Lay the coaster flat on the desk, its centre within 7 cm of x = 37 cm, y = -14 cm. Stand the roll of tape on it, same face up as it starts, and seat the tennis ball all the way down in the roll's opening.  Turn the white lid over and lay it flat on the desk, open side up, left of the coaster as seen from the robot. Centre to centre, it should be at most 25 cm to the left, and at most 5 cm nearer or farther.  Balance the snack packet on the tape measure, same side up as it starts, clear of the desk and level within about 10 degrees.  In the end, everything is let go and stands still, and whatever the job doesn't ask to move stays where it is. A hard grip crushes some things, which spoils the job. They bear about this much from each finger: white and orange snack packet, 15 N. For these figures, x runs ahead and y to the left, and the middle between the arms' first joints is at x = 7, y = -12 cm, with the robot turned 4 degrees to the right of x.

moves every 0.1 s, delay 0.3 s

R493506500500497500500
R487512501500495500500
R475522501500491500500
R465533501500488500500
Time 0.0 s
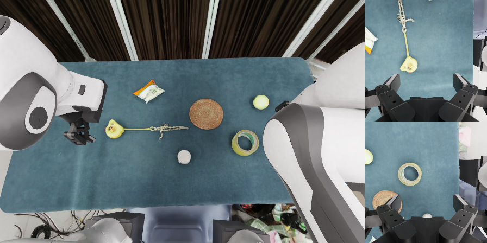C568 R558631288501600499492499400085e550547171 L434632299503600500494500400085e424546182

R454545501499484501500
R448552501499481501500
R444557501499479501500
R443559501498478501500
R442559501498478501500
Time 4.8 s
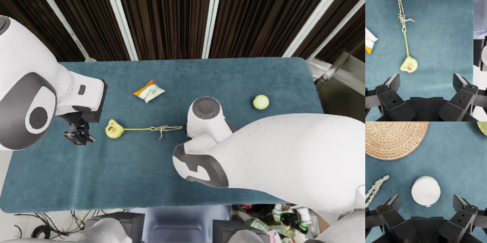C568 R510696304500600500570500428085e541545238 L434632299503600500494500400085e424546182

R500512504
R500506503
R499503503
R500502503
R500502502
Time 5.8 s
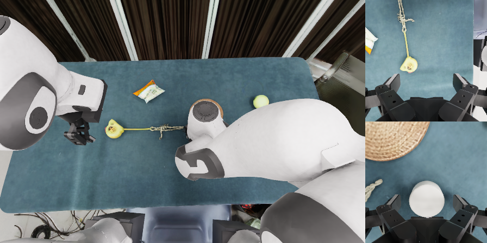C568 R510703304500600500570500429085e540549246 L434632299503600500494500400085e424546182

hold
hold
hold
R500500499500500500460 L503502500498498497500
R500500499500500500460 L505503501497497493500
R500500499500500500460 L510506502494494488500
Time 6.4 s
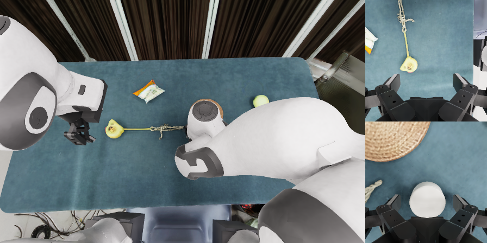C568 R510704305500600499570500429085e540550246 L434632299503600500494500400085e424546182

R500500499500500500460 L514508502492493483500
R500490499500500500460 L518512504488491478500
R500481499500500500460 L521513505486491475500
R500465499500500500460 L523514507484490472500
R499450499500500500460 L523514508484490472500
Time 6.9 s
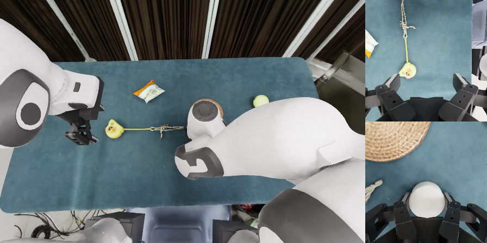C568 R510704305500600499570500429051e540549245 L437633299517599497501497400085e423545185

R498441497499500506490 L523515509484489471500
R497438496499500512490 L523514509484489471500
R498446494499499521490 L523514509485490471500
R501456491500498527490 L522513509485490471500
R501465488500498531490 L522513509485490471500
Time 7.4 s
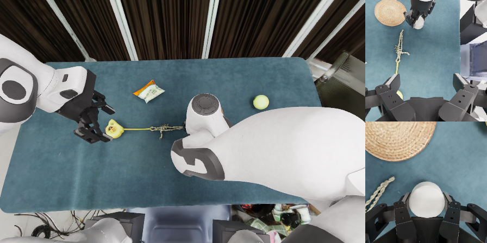C568 R507691307495600500569504428051e542545237 L446638300552584487513477403085e420541197

R500469488500498533490 L522513509485489471500
R496469489501498534490 L521514510486489471500
R494467492501498535490 L521515510486489471500
R490464494502499536490 L520516510486489471500
R488462497503499536490 L520516510486489471500
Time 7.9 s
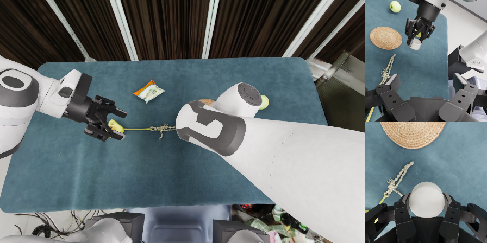C568 R506679307458591499563528428051e546541226 L455641302581556485515455412085e419539213

R485459500504499537490 L519517510487489473500
R483457502504500537490 L518517510488490474500
R482458504504500538490 L515516509490491478500
R481461506504501538490 L512514508491492480500
R481466508504501538490 L508511507494493485500
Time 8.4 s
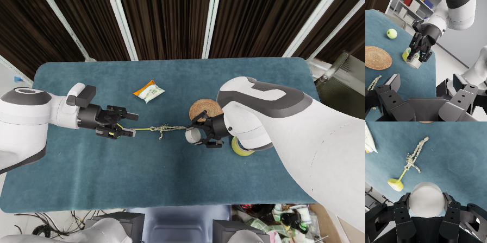C568 R504670304427568497548549427051e549541226 L462644304597525491509438422085e420540231

R482471510505501538490 L505508506495495488500
R483475511505502537490 L501505505498496492500
R484478512505503536490 L500502505499498494500
R479478513505503528490 L498501505500498496500
R474476514505503521490 L498500505501498497500
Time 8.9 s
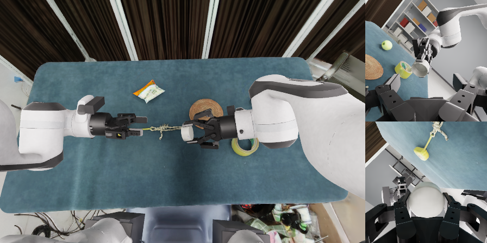C568 R498658302405530497523564427051e553543232 L467648305600504498502429429085e423544246

R464476514505503514490 L497501505
R455475512506502509490 L497501505
R455477509506502506490 L498502504
R458481507506502504490 L499502503
R466485507506503503490 L500502501
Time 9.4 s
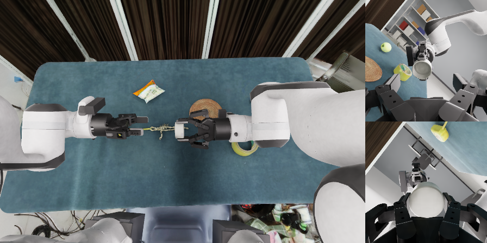C568 R489653304400504498504567425051e553548244 L467648305600501500501429429085e423545248

R471487508505504502490
R474487509505504502490
R474488509505504502490
R473488509505504502490
R472488509505503502490
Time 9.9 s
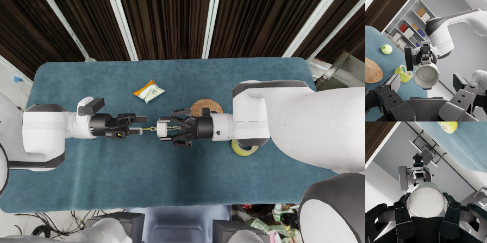C568 R476652304400502497504567426051e549548244 L466649306600500501500429429085e423546250

R473489508505503502490
R475489509505503503490
R482490509504504503490
R489491509504504503490
R494492510504504503490
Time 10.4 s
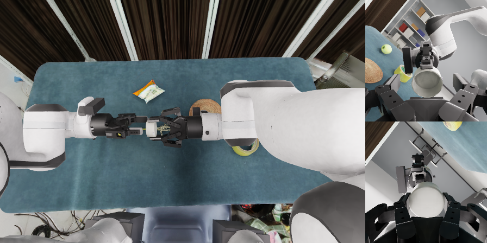C568 R468651303400502496504568427051e547548244 L467649306600500500500429429085e423546250

R495492510504504502490
R496492510504504503490
R495492510504504503490
R496493508504503502490
R497495504503502501490
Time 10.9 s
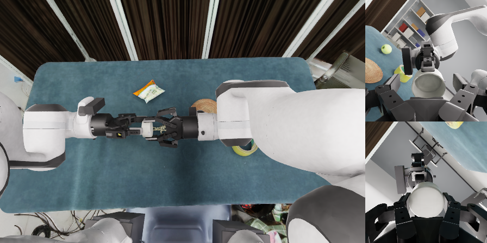C568 R466650304400502497503568427051e546548244 L467649306600500500500429429085e423546250

R499497502
hold
hold
hold
hold
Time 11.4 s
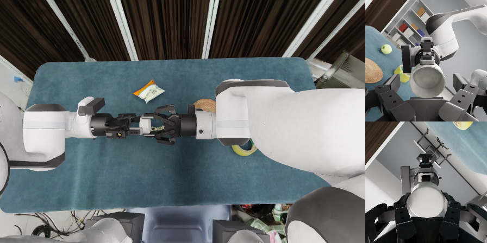C568 R464649306400500500500570429051e546548244 L467649306600500500500429429085e423546250

hold
hold
hold
hold
hold
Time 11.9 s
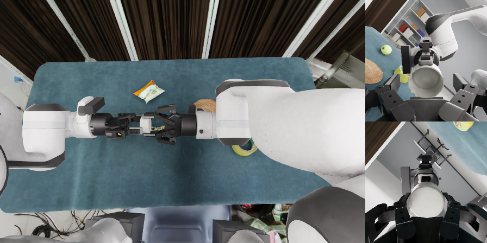C568 R465649306400500500500570429051e546547244 L467648306600500500500430429085e423546250

hold
L500501499499500500460
L500501499499500500460
L500500500499500500460
L500500500499500500460
L500499500499501500460
L500500500499501500460
L500500500499501500460
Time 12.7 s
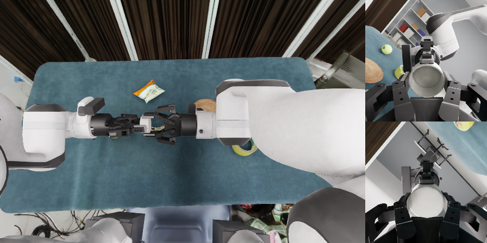C568 R465649306400500500500571429051e546547244 L467649306600500501500430429051e423546250

hold
hold
hold
hold
hold
hold
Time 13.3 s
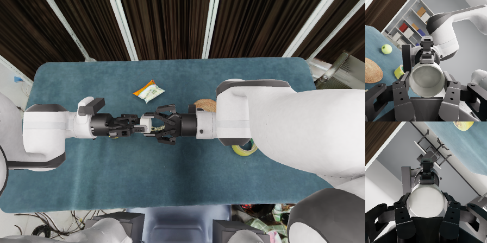C568 R465649306400500500500570429051e546547243 L467649306600500500500429429051e423546250

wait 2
R500500499500500500534
R500500499500500500534
R507500499500500500534
R514500500500500500528
R526500501501500501515 L490501499
R536500502 L481501497
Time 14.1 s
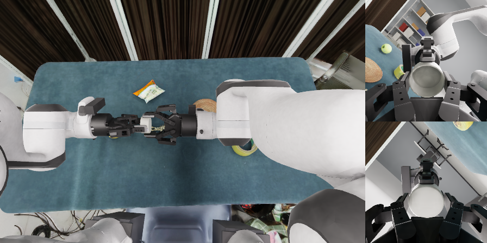C568 R465649306400500500500570429064e546547243 L467648306600500500500428430051e423546250

R546502503500499500500 L474506496501500504490
R552504505 L471511495501499508490
R546507506497498493500 L477516494501499517490
R539509508494497485500 L485517494502499526490
R530511509491496479500 L494515493502499531490
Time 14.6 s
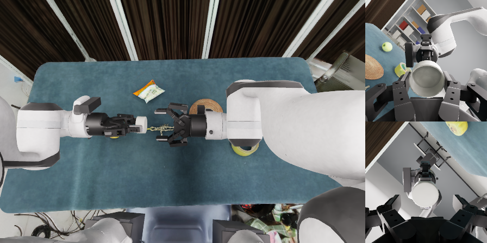C568 R476650306400503501501570429084e549546242 L461649305600503499502428430051e422545247

R524511512491495475500 L501510489503499533490
R522511516491495473500 L506509484503499533490
R522514518491496473500 L508512481503499534490
R521517519490496473500 L508515479503499534490
R521520519490497473500 L507518479503500533490
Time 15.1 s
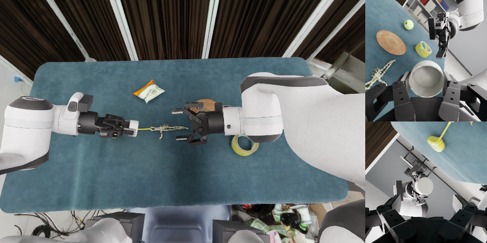C568 R489655308404527497519562424084e551544237 L454658306591541498529434431051e421541234

R522522520490497473500 L506521479502500533490
R522523521490497473500 L504524479502500533490
R523523521489497473500 L503525480502501534490
R524524522489497473500 L502526480502501534490
R524527523489497473500 L502525482502501534490
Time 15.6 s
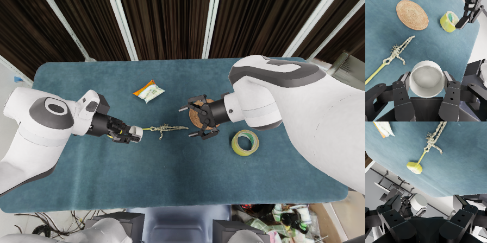C568 R498661313419558490540542419084e550543233 L455665302563577499555454431051e422539213

R523530525489497473500 L500525483502501534490
R523533525489497473500 L497524485502501532490
R523534526489498473500 L495523486502501531490
R523535526489498473500 L494529488501500523490
R524535526489498472500 L494536489500500516490
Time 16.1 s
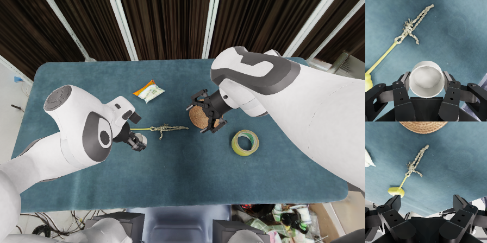C568 R506666317441579481553519417084e549544235 L457672298526596499568481430051e427539208

R524534525489498472500 L495548491499501508490
R523533524488498472500 L496556492498501503490
R523532522488498472500 L498558493
R524532521487498471500 L500556494
R525532521488498471500 L502546494
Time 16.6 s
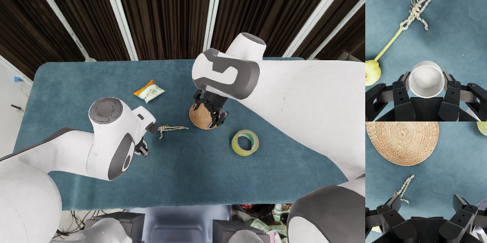C568 R515675323474592470557489418084e545549245 L455682295500600502571502430051e434539214

R525531521488498471500 L503537495
R523529520489499473500 L504527497
R522527519490499475500 L504520499
R520524517491499478500 L503516499
R519521515492499480500 L502514499
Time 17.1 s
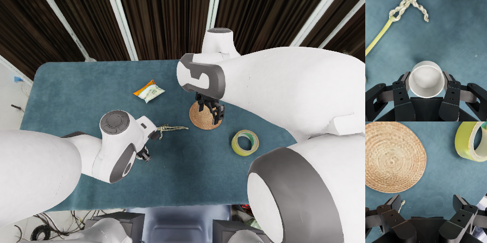C568 R521682326502591460552464422084e540556255 L454696294499600501571501430051e434540232

R517517514494499483500 L500513498
R515514512495500486500 L500514497
R513511510496500489500 L500512497
R512508509497500491500 L501511497
R512507508498500492500 L502509497
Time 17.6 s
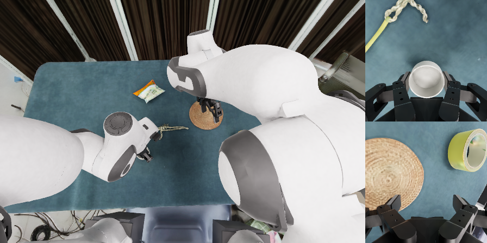C568 R524688330521585453544448427084e534564264 L455699294499600501571501430051e434542239

R511506507498500493500 L503508497
R511506505498500493500 L502508497
R510507505498500493500 L502508496
R508507505498500495500 L502508496
R504506505499500497500 L502506497
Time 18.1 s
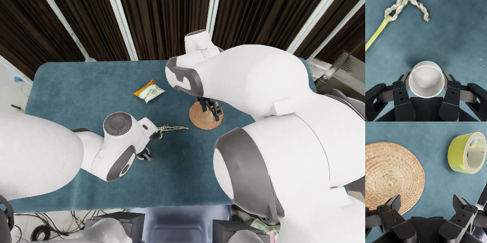C568 R525688330524584452543446427084e533567265 L455700294499600501571501430051e433542240

R502504504 L502503498
R501500502
R500498500 L500498501
R500496499 L500498502
R500497498 L499498501
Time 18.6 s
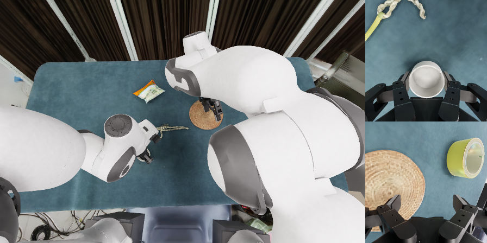C568 R527691332528582450540443428084e532569267 L455702293500600499571499430051e433543243

R500497498 L499498500
R500498498
R500498498
R500498498
R500498497
R500498497
R500499497
R500500497
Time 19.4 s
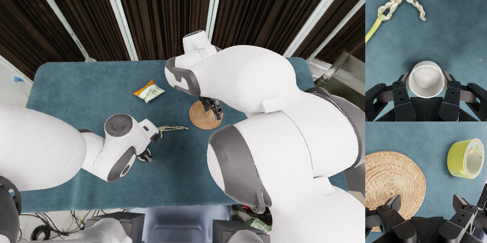C568 R527691332528582451540443428084e532569268 L456702294501600500571499429051e433543243

R500501497
R500501497
hold
hold
hold
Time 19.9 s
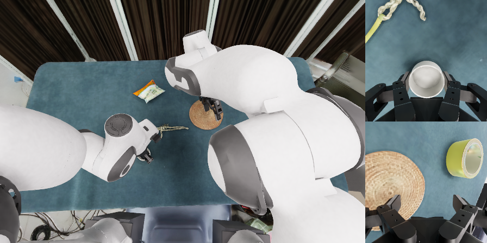C568 R527690332528582450540443428084e532569267 L456702294501600500571499429051e433543243

hold
R499501501
R499501501 L499500498
R499502501
R500509502 L500500499500500500534
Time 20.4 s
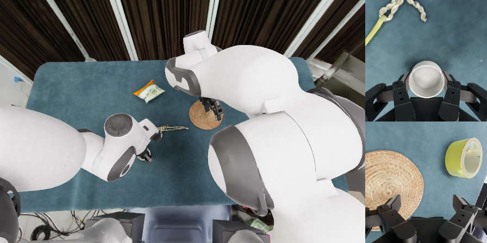C568 R528690331528582450540443428084e532569267 L455702294500600500571500429051e433543243

R501516502 L500500499500500500534
R501521502 L500493500500500500534
R501524502 L500487500500500500526
R501523503 L500475502501501500513
R501522504 L499466503
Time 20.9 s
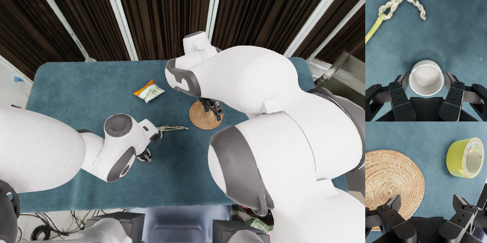C568 R527692331527583451540444428084e532569267 L455702293500600500571500430073e434543240

R501519504 L497462515
R500517504 L496461525
R500514505 L498472523
R500514505 L500484533
R500514505 L501495541498501498500
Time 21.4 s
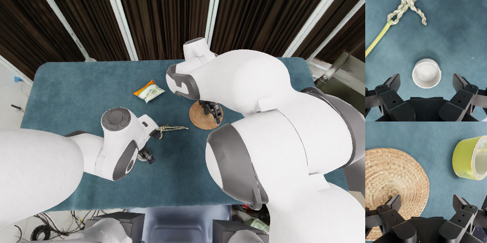C568 R528697331528583451541444428084e531571269 L455693295500600500571500430085e435540231

R500513505 L500503539497501498500
R500513501 L500508546497501498500
R501513498 L501513551497501498500
R501513497 L501515545496501498500
R502513489 L502517548496500497500
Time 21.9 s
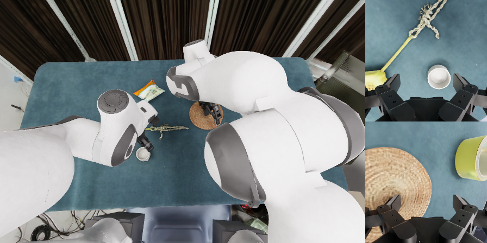C568 R528699331528583451541444428084e531572269 L455684306499600502571502430085e434540228

R504511481 L502517551496500498500
R504509480 L502516546497500498500
R505506473 L501516549497500498500
R505503468 L501516552497500499500
R504501471 L500516546
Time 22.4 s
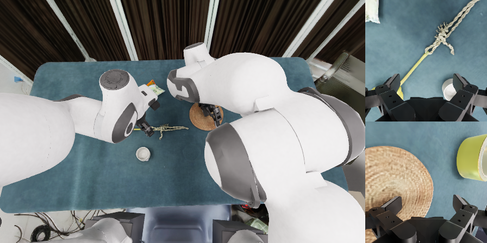C568 R528701328528583451541444428084e531571269 L455685321500600501570501429085e432542239

R503500464 L500517549
R502500458 L500519551
R502500461 L500519545
R497500458 L501521546
R493500456 L501523545498499499500
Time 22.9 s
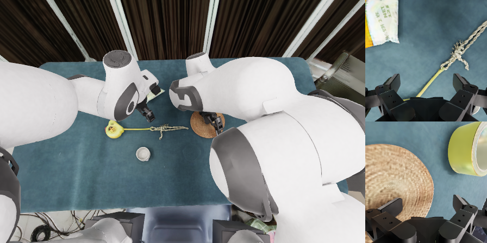C568 R529702317527583450541444428084e532566264 L455685335501600500569499428085e431546250

R490500456 L501523546
R482500456 L501525546
R476500458 L500527546
R472500461 L500528546
R466500465 L500529542498500500500
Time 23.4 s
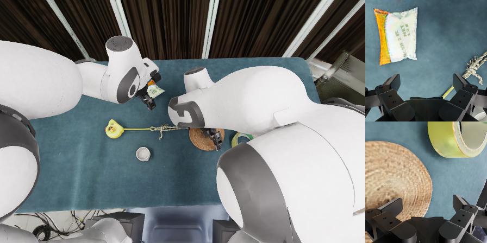C568 R527702303527582450541443429084e533560258 L455687347502600499570498428085e429551259

R461501469 L500529539
R460501473 L499528535
R469502481 L499525527
R473502485 L498523522498501500500
R476503489500503501500 L498521517
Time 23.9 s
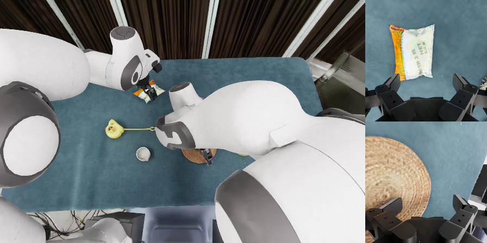C568 R516701289529582451541443429084e530556252 L456691359503600499570497429085e429558269

R477503490500503501500 L498520515
R478503491500503501500 L497519514
R479503492500503501500 L497519513
R482503493500503501500 L497518512
R483503495499503501500 L497518512
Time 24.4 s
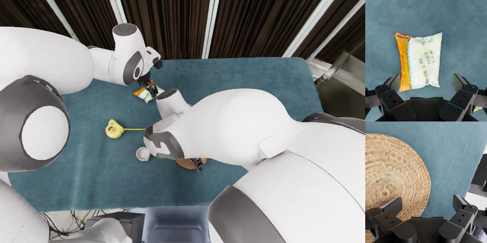C568 R507701283530582452542443429084e528555250 L456693364503600498571496430085e429562273

R484503495499503501500 L497518511
R484503496499503501500 L497518511
R484503496499503501500 L497518511
R486503497499503501500 L497518510
R488503499500503501500 L497518509
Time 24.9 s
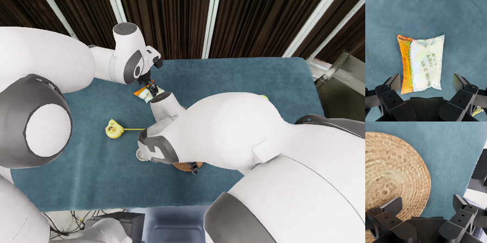C568 R504701281530582452542443429084e527555250 L456694365503600498571496430085e429563274

R490503500500503501500 L497517509
R491503500500503501500 L496517508
R492503501499503501500 L497515507
R492503501499503501500 L499512505
R493503501 L500507503
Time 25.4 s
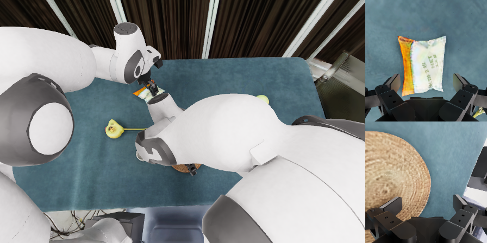C568 R502701280530582452542443429084e526555249 L456695366503600497571496429085e429564275

R494503502 L501501502
R496503503 L500497500
R497503503 L500495499
R499504503 L499496498
R500504502 L499496497
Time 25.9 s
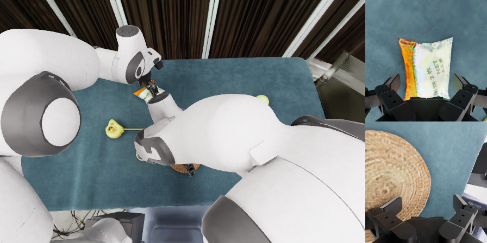C568 R500701279528583451541444428084e526555249 L456700368503600497570496429085e429568278

R501503502 L499497497
R501502502 L499497497
L499497497
R501498501 L499497497
R501497500 L499498496
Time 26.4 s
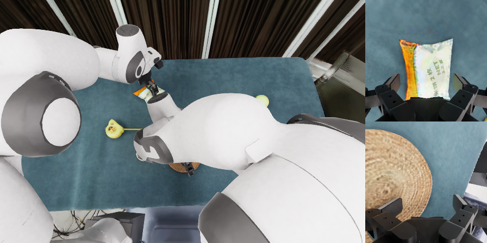C568 R500702280528582450540443428084e525556250 L456699369503600497570496429085e429567278

R501497499 L499499496
R501497499 L499500496
R501497499 L499501498
R501497499 L500501499
R501497499
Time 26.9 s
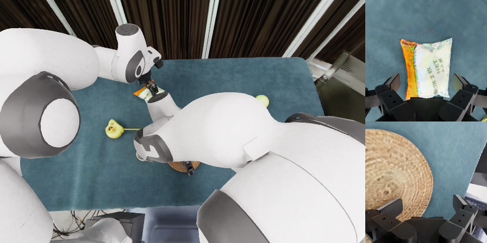C568 R500702280528582450540443428084e525557251 L455698368502600497570496428085e429567278

R501497499
R501497499
R501497499
R501491499500500500465 L502502502
R502486499500500500465 L502505503501499499500
R502476499500500500466 L502505503
R502469499500500500482 L502505503
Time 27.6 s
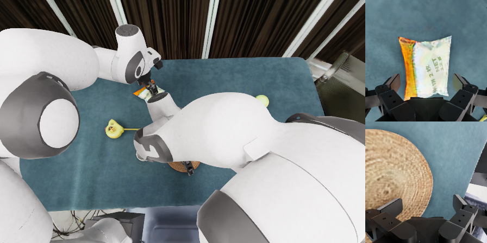C568 R500702280528582450540443428084e525556250 L455699368502600496570496428085e429567278

R508461502501500501500 L502506502
R514457506 L502506502
R525462512506503503500 L502506502
R535470517510504505500 L502506502
R533482512509503505500 L502505502
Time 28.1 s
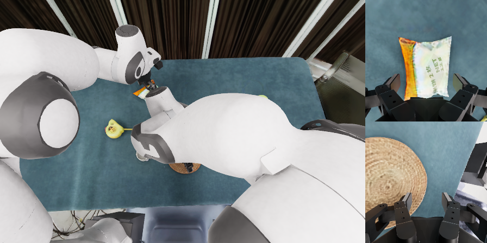C568 R500693281528582450540443428050e528553246 L455699368503600497570496428085e429567278

R538491513511502505500 L502504502
R541498515512502505500 L501502503
R535502513510500503500 L501500503
R538501515511501503500 L501499503
R540501518512501504500 L501500503
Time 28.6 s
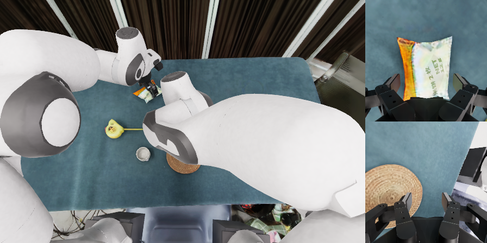C568 R509683288521587456537451421050e536546238 L455701367503600497570496429085e429567278

R534501515511500503500 L501500502
R538499516511500503500
R540499518511501503500 L501502500
R534499514509500503500
R537500516510500503500
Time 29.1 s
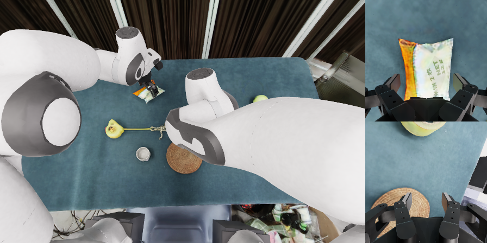C568 R521683295515592465535462414050e541544234 L456700368503600498570496429085e429568279

R540500518511500503500
R533501514509499502500
R536501515510500502500 L500500499
R538502517511501502500
R532502514510500502500 L500501499
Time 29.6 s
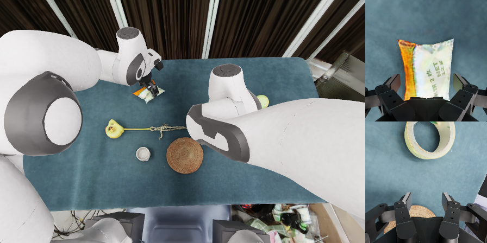C568 R534682303509596475532473409050e546543232 L456701368503600498570496429085e429568279

R536503515511501502500
R537504516512501503500
R530503512510500502500
R528505510510501503500 L499501499
R523505509510501503500 L499502499
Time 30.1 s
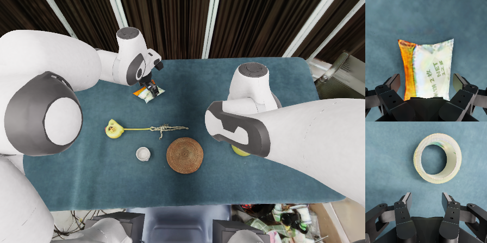C568 R544683310505599484529483406050e549542232 L456701368503600497570496429085e429568279

R518506507509501503500 L500501500
R516507506508501503500 L500501500
R514507505507501503500 L500501500
R511507503505500502500
R508506501504500501500
